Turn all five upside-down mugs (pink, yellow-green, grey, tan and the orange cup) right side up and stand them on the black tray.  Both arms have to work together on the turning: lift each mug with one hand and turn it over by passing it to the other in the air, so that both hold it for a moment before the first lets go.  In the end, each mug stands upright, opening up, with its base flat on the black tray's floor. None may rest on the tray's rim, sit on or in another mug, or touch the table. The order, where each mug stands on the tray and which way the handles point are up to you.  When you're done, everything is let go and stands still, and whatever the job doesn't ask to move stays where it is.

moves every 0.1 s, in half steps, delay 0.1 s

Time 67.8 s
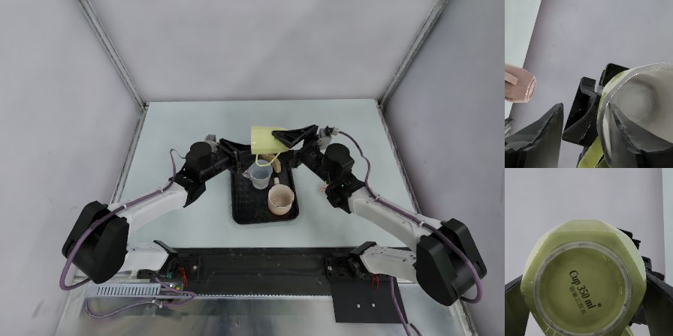C560 R510646357435503576501600497077 L497659357573521565500405530031

L507482507
L505486504
L503490501
L502496499
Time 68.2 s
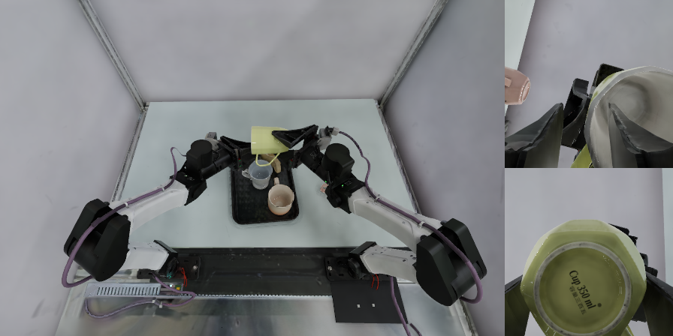C560 R510646357435503576501600497077 L498656358573518565498404529031

hold
hold
hold
hold
L500502500498498501469
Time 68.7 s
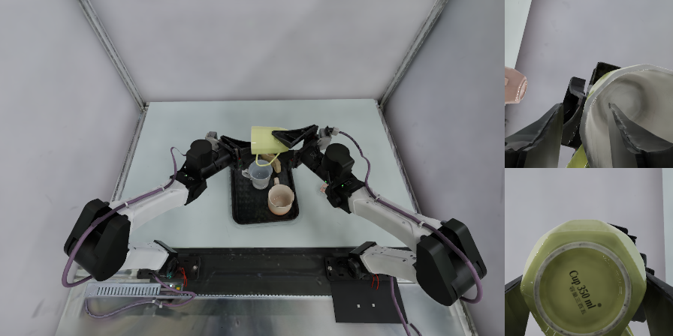C560 R510646357435503576501600497077 L498656358574518565498404529031

L500502500498498501469
L500502500498500501481
L500504500499500503493
L500504500499500503493
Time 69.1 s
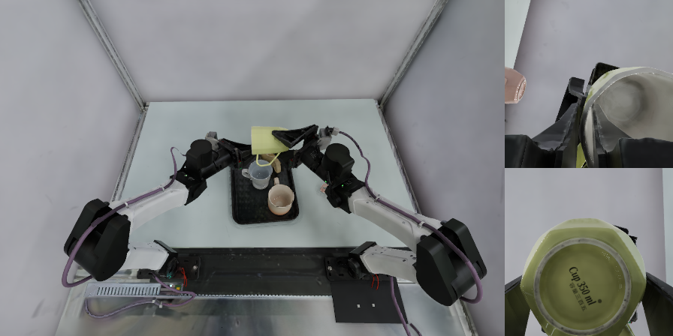C560 R510646357436503576501600496077 L498656358574518565497404529008

L500504500499500503493
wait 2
R500500500500498500514
R500500500500498500510
R499500498500498500509 L499504498
hold
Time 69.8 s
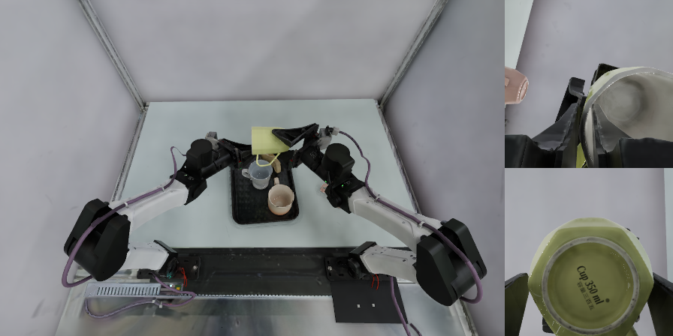C560 R510646357436503576500600497086 L498656358573519565498405530008

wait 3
R506510487496492498500
R513516475492486495500
R549538461485486491500
R584558453477490486500
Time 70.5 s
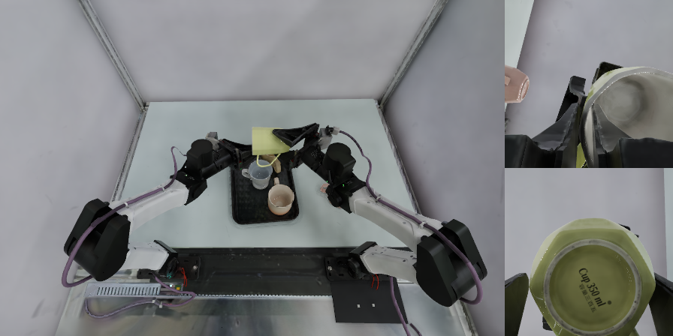C560 R511645356433504574501600495086 L499656357575519563499404529008

R616588454461510473500 L489522502503506515493
R629620460445528459500 L482544505503512531493
R620640461433538448500 L468560513509522554493
R613664465420544439500 L465554516516532568493
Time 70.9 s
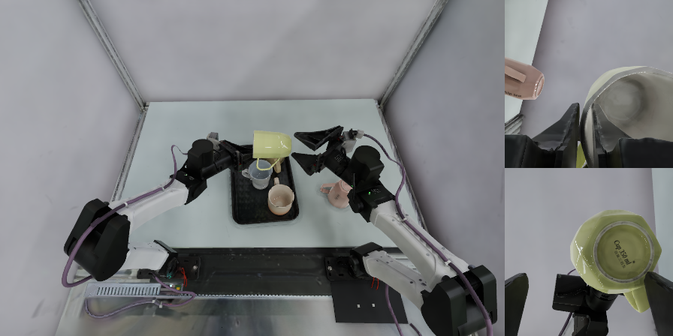C560 R529643350440511579506599491087 L496664357573531561514406531008

R616678466408552431500 L461520528529542574493
R623682459402558425500 L455496534537548579493
R633674448399562420500 L453484542540550581493
R637662436396564417500 L452486543540550584493
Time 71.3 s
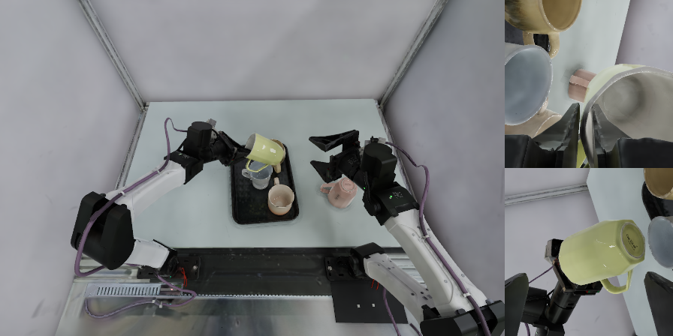C560 R543650349467542585521591463087 L489667364566552555554417514008

R634654431394564416500 L453490545538548585493
R625646422394562416500 L450494549537544588493
R621644418392560417500 L448492555539540587493
R622630412395560418500 L447488562539538587493
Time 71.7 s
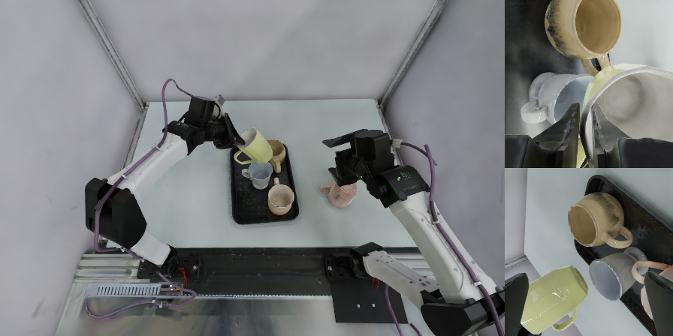C560 R554658349504572569528566430087 L483665373552567552583447485008

R621618415400556419500 L455482567541536583493
R621606418404554421500 L461478575541536578493
R615606424411544429500 L477478572537530562493
R607600426419536438500 L491480570533524548493
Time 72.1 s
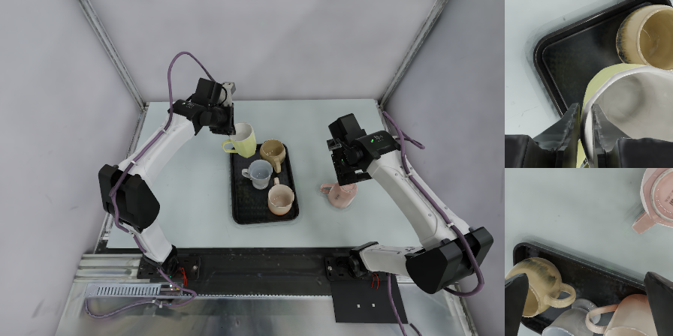C560 R563670349536586537519532407087 L477664383534575557592487463008

R593582426433524451500 L501490549522514524493
R582562431445516462500 L512496533513506506493
R564540430453508468500 L516490518509502496494
R554530429458504472500 L518484517509500492494
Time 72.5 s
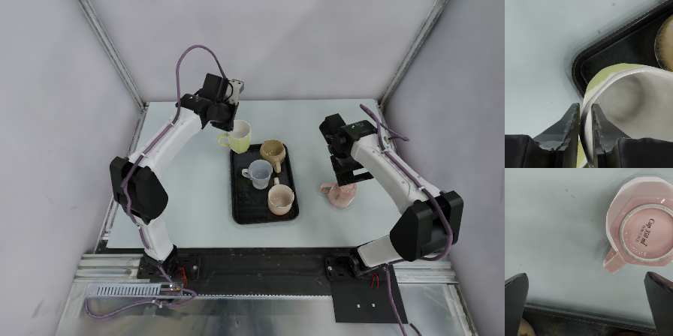C560 R568678350546586522512519403087 L476666387528576559590500457008

R549528428458502472500 L517482515509500492494
R548526426459502474500 L518482517509500492494
R548526426459502474500 L517482515509500492494
R548526426459502474500 L519482514509500492494
R544524429460502476500 L517482515509500492494
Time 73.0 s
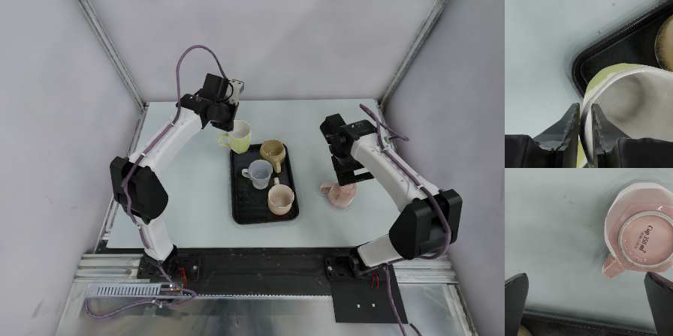C560 R570679349549585521512517402087 L476666388529575559590500457008

R537520431464502481500 L515484512507500493494
R528514437469500485500 L511488510506498494494
R520506447475500490500 L506492506
R513502458481500493500 L504494502
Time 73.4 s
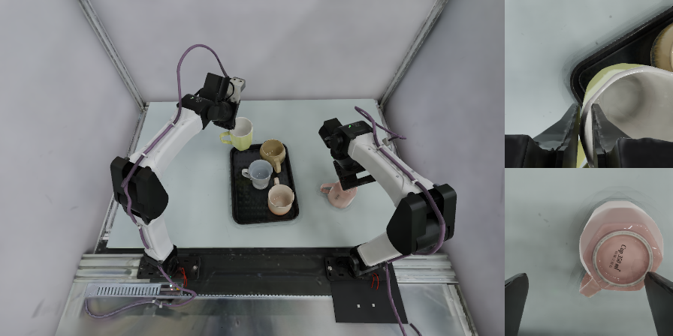C560 R573681344555583512513506401087 L478664389530572562590500457008

R509500470486500497500
R505500478492500498500
R501500487
R500498493
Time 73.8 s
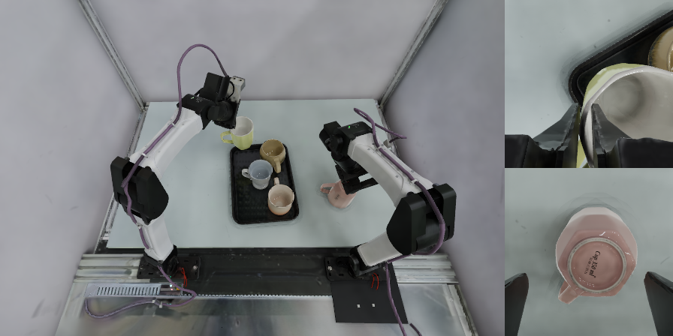C560 R575682341557582507513500401087 L478664390530572562590499457008

R497498499
R497498502
R497498502
R497498502
R497498502
R498498504
R498498504
R498498504
R498498504
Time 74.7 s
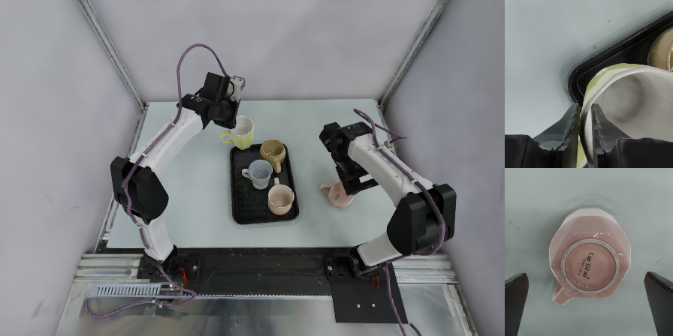C560 R575681340557582507513499401087 L478664390530572563590499457008

R498500504
hold
hold
hold
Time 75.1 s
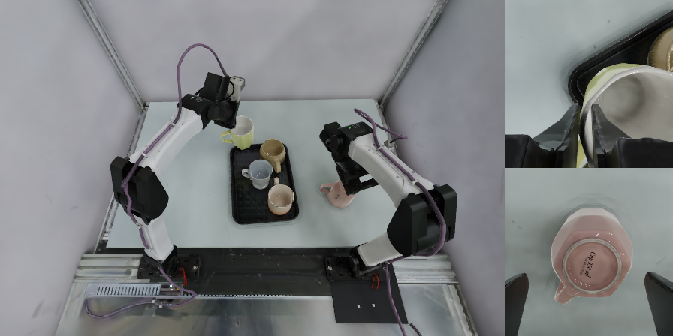C560 R575681341557582508513500401087 L478664390530572563590499457008

hold
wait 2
R496512505504500502500 L505504511506500498494
R494524513508502505500 L511506524513498494494
R494546516509504503500 L515540526514498496494
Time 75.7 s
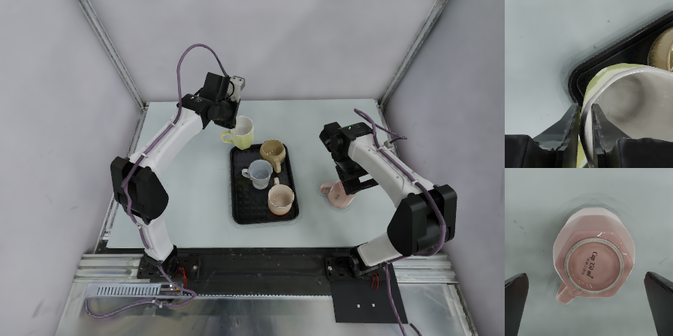C560 R575683341557582508513501401087 L478663390531571563590499457008

R493560519509504503500 L515578524514496496494
R494566513507504503500 L510612508506496501494
R495566508504502502500 L503620498500496504494
R496554505500502500500 L499590498499496503494
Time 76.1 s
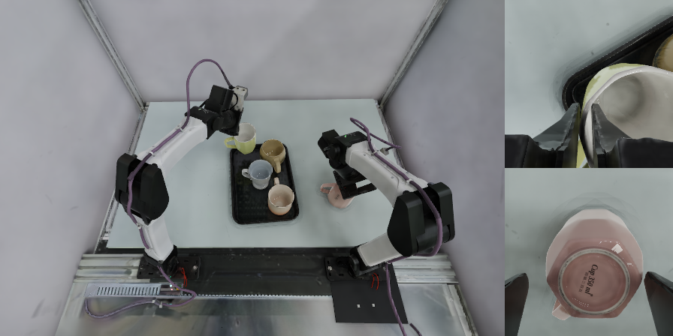C560 R575691341556582509512503401087 L480678390531572563590499457008

R498546501497502499500 L497574502501496502494
R498534501496502500500 L494558502499496503493
R500528496494500499500 L491552497497496502494
R500522496494500499500 L490542495495496503494
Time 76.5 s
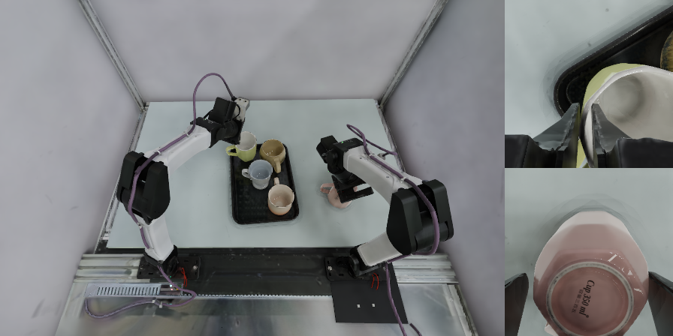C560 R575696340556582509511503401087 L481685389531572562590499456008

R500518496494500499500 L490538495497496502494
R498514497494500499500 L488534496498496504494
R499512498494500499500 L490532495498496504494
R499512498494500499500 L488530496498496504494
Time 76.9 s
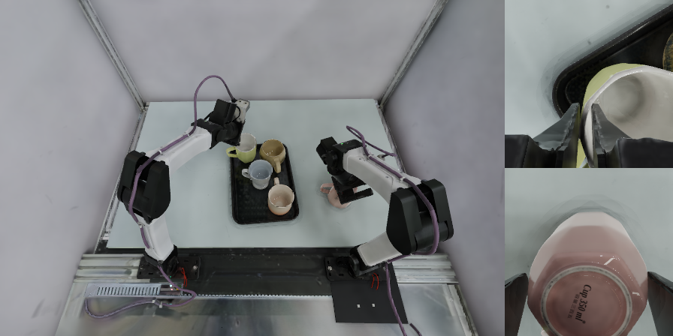C560 R575697340556582508511502401087 L480687389531572562590499456008

R499512498494500499500 L489528498498496504494
R499510498 L489528498498496504494
R499506498 L491528497498496504493
L491526497498496504493
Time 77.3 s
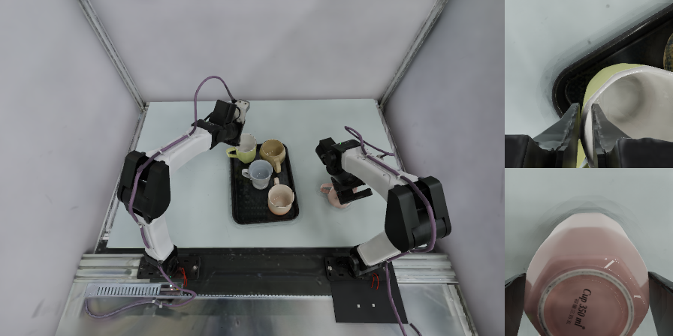C560 R575698340557582506511500401087 L480688389530572562590499456008

L492518498
L496506500
hold
hold
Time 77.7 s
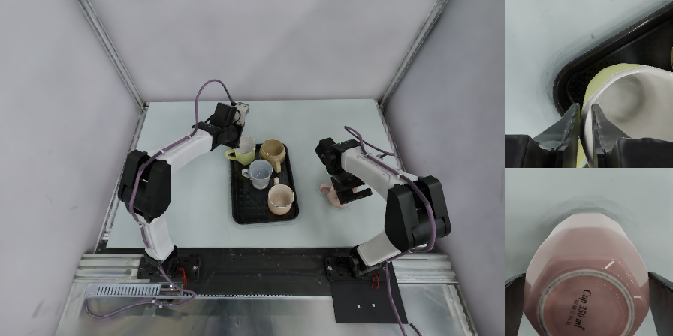C560 R575698340557582506511500401087 L480690389529573562590500457008

hold
hold
R500500500500500500460 L499502498498500501517
R500500500500500500460 L499502498498500501517
R500500500500500500460 L499502498498500501515
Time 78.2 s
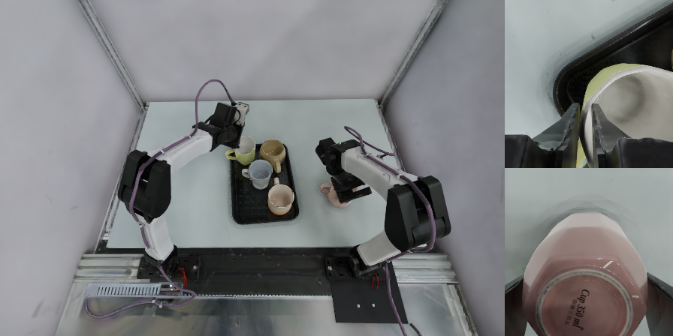C560 R575698340557582506511500401078 L480689389529572563591500458022

R500500500500500500460 L497506495
R500500500500500500460 L496506493
L496506493
L496506493
R501496494497500499490 L496506491495500503500
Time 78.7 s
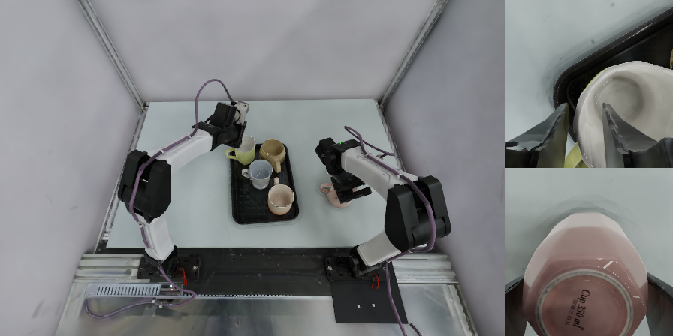C560 R575698340557582506511500401078 L480689389529572563591500458023

R502490489494502499490 L494504487492500503500
R501478483491500501490 L492496484491500504500
R499468479489500502490 L490488480489500505500
R468444487492492517490 L498458478487500499500
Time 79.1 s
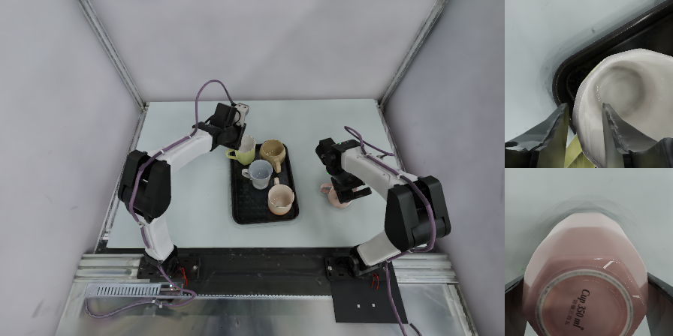C560 R575698339557582505511499401078 L479690387528575560591500458023

R439422501499484532490 L504434476486498493500
R393390533522468560490 L522392471482490464500
R357368552540456581490 L536360467478480440500
R342354554555446596490 L542346461475472414539
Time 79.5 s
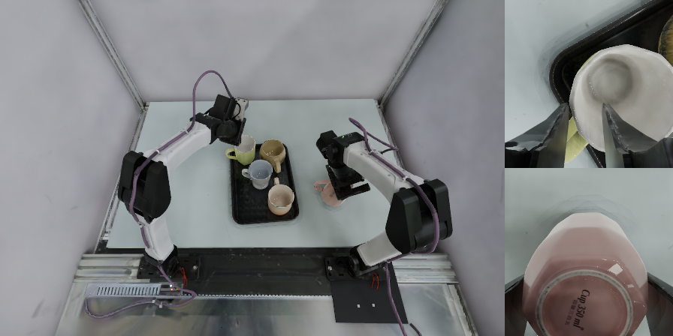C560 R567691340542590507515501401078 L481682386530577556592493461023

R338348559563444602490 L538336459476466396539
R344350557566442603490 L527344457476464392528
R349346561569444603490 L524358456476466392500
R360340559573446603490 L523380454472468394500
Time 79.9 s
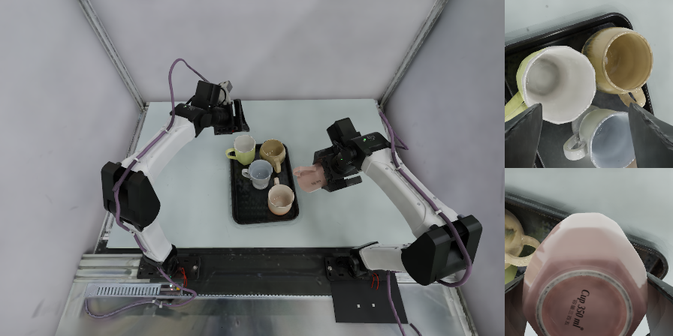C560 R547675345495594532528532410078 L484662383550565557585451481062

R368338554575450602490 L521392455472470394500
R374334548575450602490 L515392457472470394500
R376322547578452602490 L511384457474468393500
R381326544573458595490 L506382453476468396500
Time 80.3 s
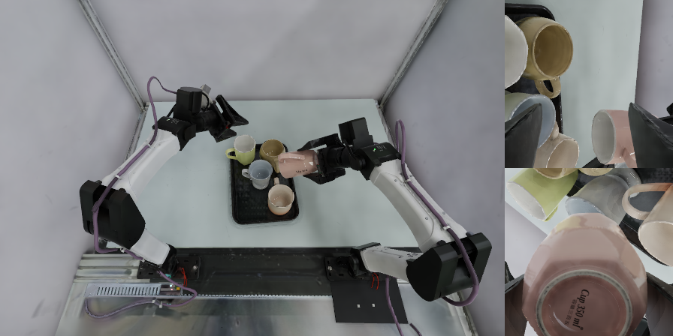C560 R530663351448571547520564426078 L484650376565546560551415510062

R388328537571462588490 L502386448478468400500
R397350528560468571490 L502404444483474418500
R403374522548472557490 L504422443486478433500
R420408509534476538490 L505444452495488458500
